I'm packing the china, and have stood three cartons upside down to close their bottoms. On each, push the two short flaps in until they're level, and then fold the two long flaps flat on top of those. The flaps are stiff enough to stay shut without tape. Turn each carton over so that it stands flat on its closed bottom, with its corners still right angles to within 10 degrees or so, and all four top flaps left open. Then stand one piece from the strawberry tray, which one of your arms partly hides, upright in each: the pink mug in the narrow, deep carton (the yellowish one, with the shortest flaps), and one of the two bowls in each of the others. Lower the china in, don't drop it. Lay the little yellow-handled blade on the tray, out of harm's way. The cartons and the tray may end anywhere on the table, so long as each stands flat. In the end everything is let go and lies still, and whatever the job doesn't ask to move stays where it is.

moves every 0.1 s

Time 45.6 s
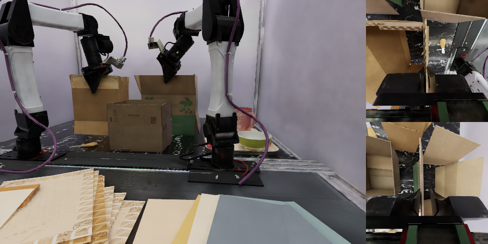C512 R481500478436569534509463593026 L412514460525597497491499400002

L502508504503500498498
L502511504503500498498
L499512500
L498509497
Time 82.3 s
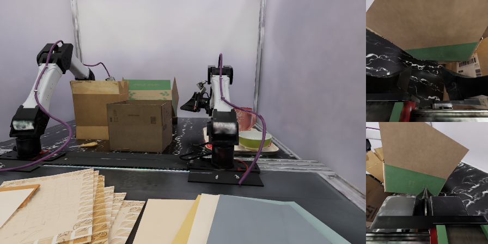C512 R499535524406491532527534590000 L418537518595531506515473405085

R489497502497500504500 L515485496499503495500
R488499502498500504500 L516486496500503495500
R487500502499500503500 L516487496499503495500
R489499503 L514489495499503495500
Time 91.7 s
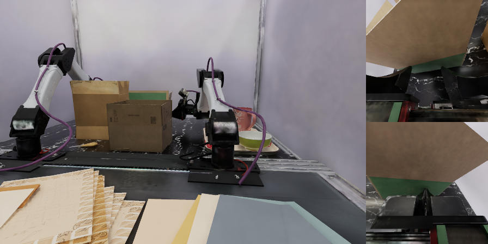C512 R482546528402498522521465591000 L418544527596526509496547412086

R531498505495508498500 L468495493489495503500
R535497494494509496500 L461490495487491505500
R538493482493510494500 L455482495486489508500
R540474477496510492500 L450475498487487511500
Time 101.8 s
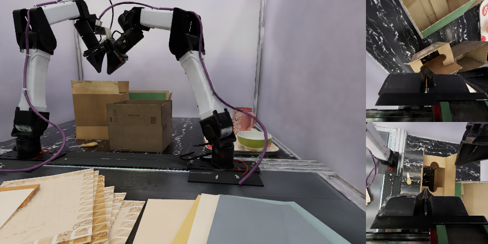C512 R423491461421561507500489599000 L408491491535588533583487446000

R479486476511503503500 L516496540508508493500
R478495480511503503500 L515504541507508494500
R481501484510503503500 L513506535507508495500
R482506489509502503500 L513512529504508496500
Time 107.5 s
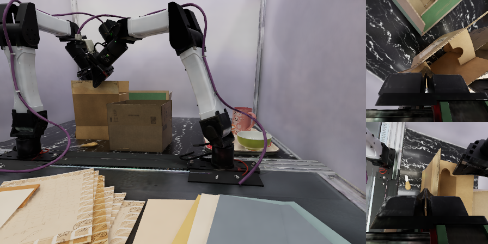C512 R412505454423562514498476597000 L401512486544585530574485434000

L495507499502498502500
L495505499502498502500
L494492494500498502500
L492481487498499502500
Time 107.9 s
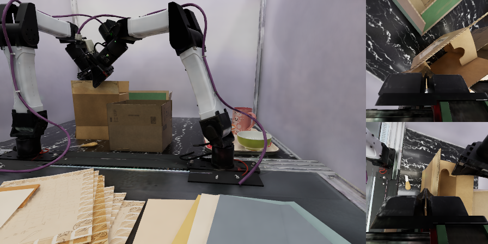C512 R412505454423562514498476597000 L401513486544585529574485434000

L491470485497498502500
L491463486498498502500
L496462485497497501500
L500463483495497500500
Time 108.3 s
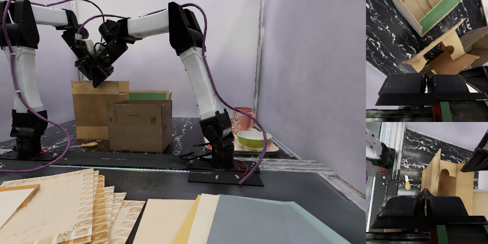C512 R412505454423562514498476597000 L401501484544584533574487433000

L506466497495496499500
L510467509496496498500
L514480523497496497500
L515492529497497497500
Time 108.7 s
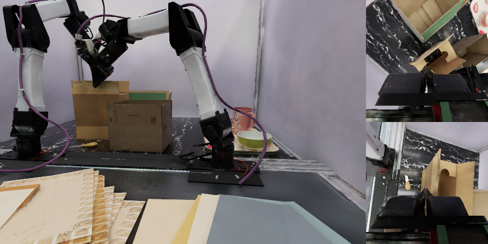C512 R412505454423562514498476597000 L404487490545581536574488434000

L513500529497497497500
L514507531497497497500
L515514532498498497500
L515518529497498498500
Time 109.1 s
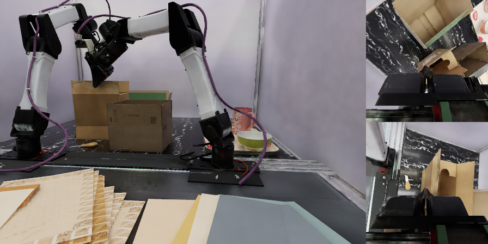C512 R412505454423562514498476597000 L407490500546581535575485435000

L515524523495499500500
L515524518495499501500
L513524512495499502500
L508516508497498502500
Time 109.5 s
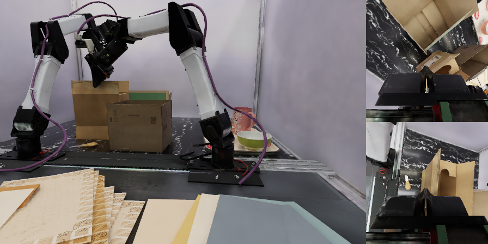C512 R412505454423562514498476597000 L412497505547583529574482435000

L505514503497498503500
L504515499496498504500
L504517497495499504500
L504518496495499504500
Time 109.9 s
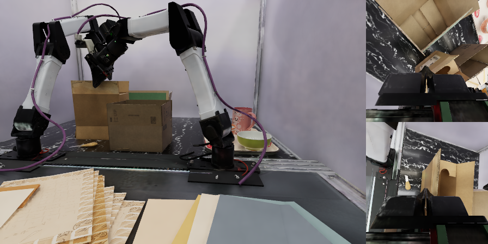C512 R412505454423562514498476597000 L415499504546585526573481434000

L502516497495499504500
L501515498496498504500
L501513498496498504500
L502515497495498504500
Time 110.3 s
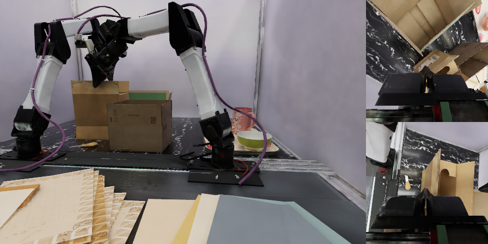C512 R412505454423562514498476597000 L416501503546586523572480434000

L501513497496498504500
L499513498496498504500
L497512499497497504500
L496510500497497503500
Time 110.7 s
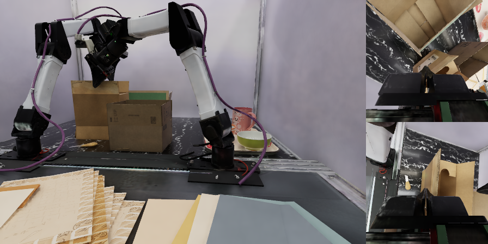C512 R412505454423562514498476597000 L417502502545587522572479434000

L496510500497497503500
L497508501498497503500
L497507501498498503500
L498505501
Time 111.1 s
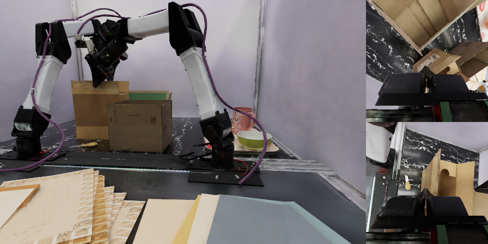C512 R412505454423562514498476597000 L416504502543588521574480435000

L499503501
hold
hold
hold
R503503504501498496500 L500499492501503499500
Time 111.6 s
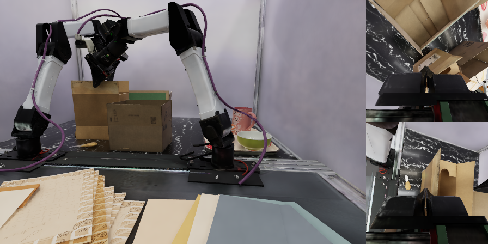C512 R412504454423562514498477597000 L416505502542589521574480436000

R506505508503496492500 L500498484502505498500
R507506513504494490500 L499496474503506498500
R506515517504494488500 L499484468507508497500
R507529521503494485500 L500476467510509495500
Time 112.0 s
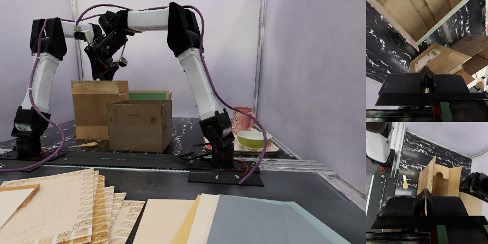C512 R412497456423562514493470595000 L415510494540590515573478435000

R510536525502494483500 L500476468510510495500
R512536530503494483500 L498486471508510495500
R513535532504494484500 L497496474506511495500
R512538529504494485500 L498504478505510495500
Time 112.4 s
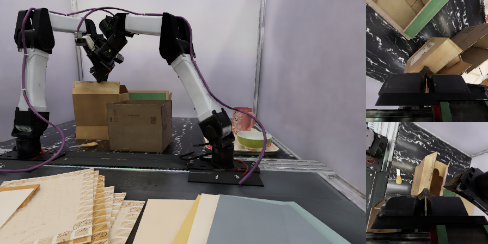C512 R413501463429569514485466593000 L413509485542589515568479430000

R511542525503495486500 L498505482505509495500
R508543518501496487500 L500505486505507495500
R506542515500497489500 L500504489504506496500
R504534513500498491500 L502498493504505496500
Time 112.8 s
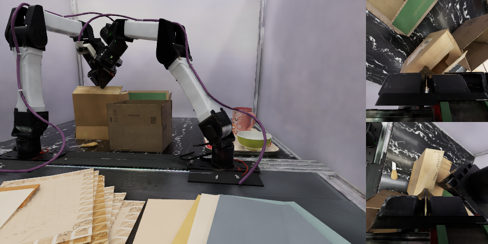C512 R414506466433573512479466591000 L412513481544589514565480427000

R505528512500500493500 L501498495502504497500
R505524511500500494500 L501498495500503497500
R505523510499501494500 L500498495500503497500
R507512508498502494500 L500486492499503497500
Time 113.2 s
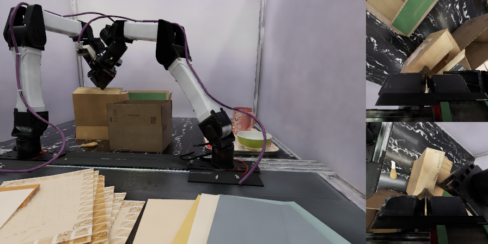C512 R414508467433574512477465591000 L413513481545588515564480426000

R508501506497503494500 L499474488497502498500
R509495505494507498500 L498471490496498497500
R511494501491510502500 L497472496497494496500
R518502495485514503500 L493481495494489495500
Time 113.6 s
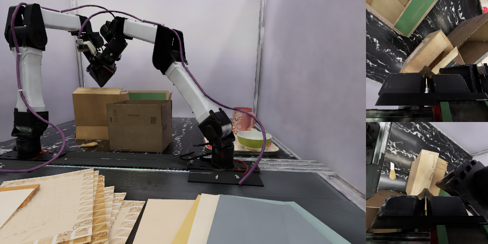C512 R414505468434574512481467593000 L412506480546588515564479426000

R520498492482517505500 L489485495491485495500
R519485490482519509500 L487484496491483494500
R517476490482520512500 L487482497491481494500
R516479490480520512500 L487482496491481493514
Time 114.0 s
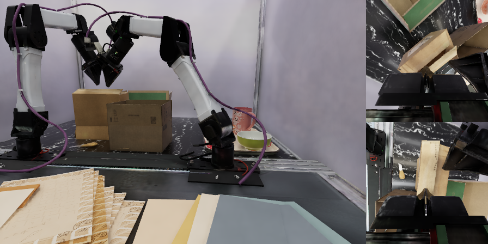C512 R421504465433574511498483599000 L408504480546587516574473439000

R515486492478521510500 L488483497491480493507
R512492494476521509500 L488485497491480493508
R511496494475520508500 L488487497490480494500
R511498494475520507500 L487487497491480494507
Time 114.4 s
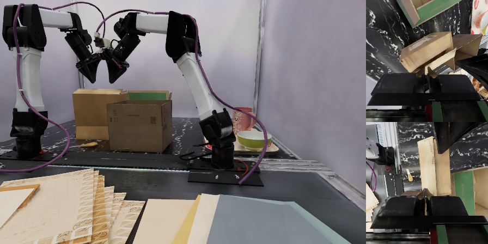C512 R425501464430571511516500599000 L404502480546587518582466453008

R511496494475519507500 L487488498491480493505
R511494494476519507500 L486489498491480493507
R511494494476519507500 L487489498491481493505
R511496494475519506500 L487490498491481493508
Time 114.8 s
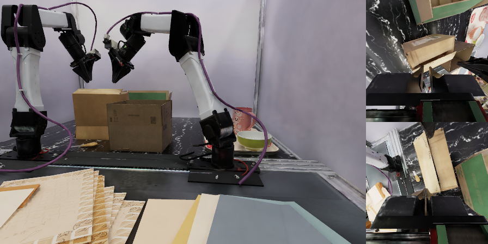C512 R429501463429570508535525591000 L398501481545587520588460475017

R511496495475519507500 L488491498491481494505
R510497495475519506500 L487492498491481494507
R511499495475519506500 L487493498491481494505
R509497496476518506500 L487495498491480493508
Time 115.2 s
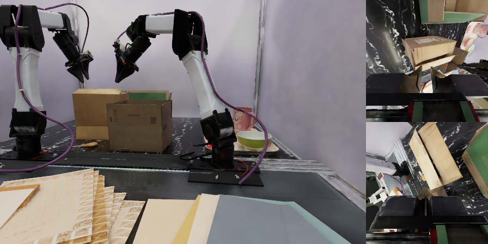C512 R433501463428569506549545575000 L393501481545587522589456494025

R509497496475518507500 L487496498491480493505
R508496498476518507500 L487498497490481493508
R508497498476518507500 L488500496490481493505
R507497498476518506500 L488502495489481493508
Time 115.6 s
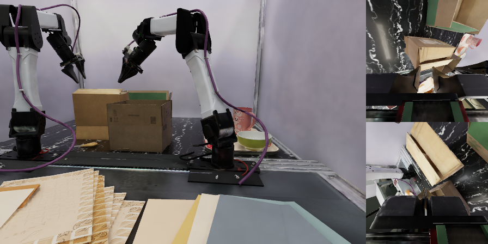C512 R436501462426567504558561554000 L388501482544587524587453513034

R507498498476518506500 L488503495488481493505
R507498498476518506500 L488503496489481493508
R508499499475518506500 L488503496488481493505
R508499499476518506500 L489506495487482493507
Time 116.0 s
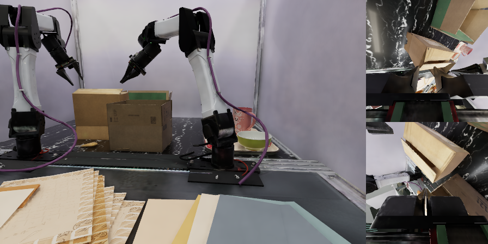C512 R438502462425566503563571531000 L384503482543587524582451530042

R507499500476518506500 L489506496487482493500
R507500499476518506500 L490508495487482493508
R506499500476518506500 L490508495486482493505
R506500500476518506500 L491509495486482493508
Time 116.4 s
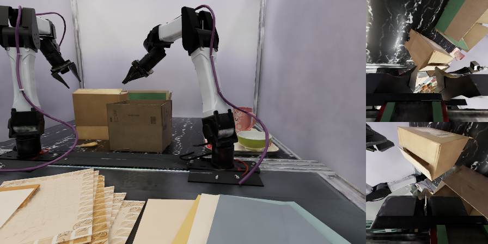C512 R441504463423564502564577500000 L380506482543588522572452550050

R506500501476518506500 L491509496486482493505
R506501501475518506500 L492510495485482493508
R506501502475518506500 L492510495485482493505
R506502502475518506500 L493511495485482493505
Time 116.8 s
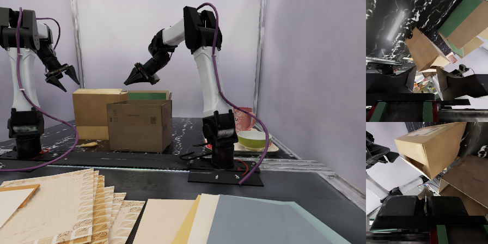C512 R443505463421562502559576472000 L377510481544588518561456566059

R506503502475518506500 L493512495484482493500
R505504503475518506500 L495513495484483493500
R505505504476517506500 L496514496483483493500
R505507506476517507500 L498516495483483493500
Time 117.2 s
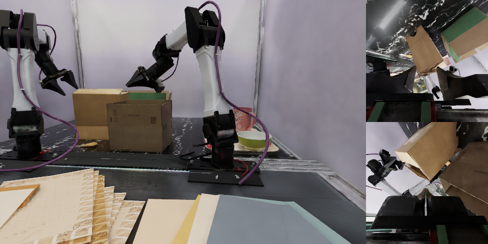C512 R444507464420560502551570449000 L375514481546588513550463578060

R505509507475517507500 L498516496483483493500
R504512509475516507500 L500517496482482492500
R503513511476516507500 L501518497482482492500
R502519514477514508500 L503519496482483490500
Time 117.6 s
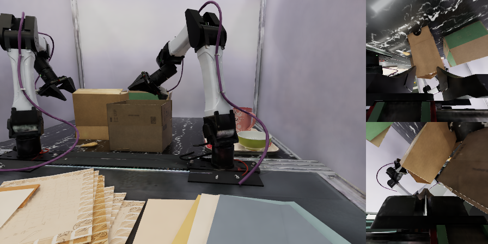C512 R445511466418557503538558428000 L375521480549587506536473589060

R502527515477513508500 L505519496482483489500
R501534515479510507500 L506517496483484488500
R499542514480508506500 L506515496485486488500
R498546511483506505500 L506511496487488489500
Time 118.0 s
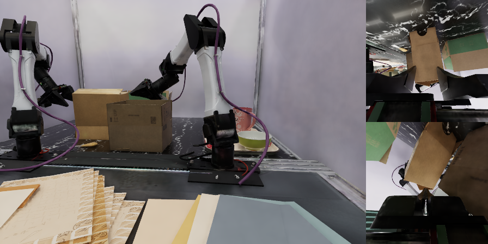C512 R446517471415552503526548416000 L376528478556583499522486596060

R498545508485505504500 L505508496488489489500
R499538505488503504500 L504505497490490490500
R499532504491503504500 L504504497491491490500
R499531502491502503500 L503503497492492491500
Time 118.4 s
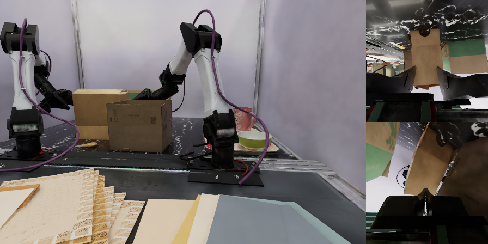C512 R444526473413550502522541411000 L377532478562579497514493599060

R500530500491502502500 L503501498492493491500
R500529499491502502500 L502500499493493492500
R499525497492501501500 L505498498494495494500
R497521496493500501500 L507496496495496495500
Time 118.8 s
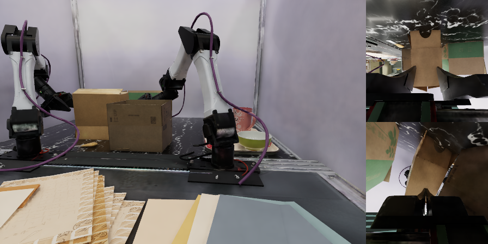C512 R444531474412548502519538410000 L377534478565576496510497599060

R494517495494500500500 L510495495496497496500
R493516495494500500500 L511494495496497496500
R491516493494499499500 L512493496497498497500
R493516493494499499500 L511490497498498497500
